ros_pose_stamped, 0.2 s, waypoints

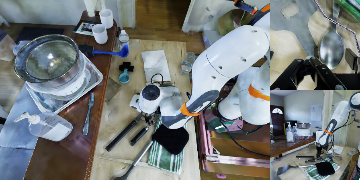R 436 58 12, 0 0 -100, -41 91 0, 53. Camera 475 308 862, 4 -45 -89, -100 -9 0
pose: {position: {x: 0.4358, y: 0.0576, z: 0.0125}, orientation: {x: 0.210, y: -0.978, z: 0.000, w: 0.002}}
gripper: {position: 0.0535}

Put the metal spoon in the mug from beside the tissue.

pose: {position: {x: 0.4326, y: 0.0554, z: 0.0117}, orientation: {x: 0.209, y: -0.978, z: 0.003, w: 0.003}}
gripper: {position: 0.0533}
